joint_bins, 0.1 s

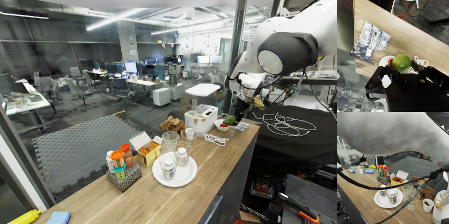R joints -9 54 -43 -94 64 133 -109, 519 -491 104, 24 -2 -97, -40 91 -12, 61. Camera 267 383 541, 64 -66 -40, -73 -68 -5

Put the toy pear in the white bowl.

125 133 130 136 130 128 141 65
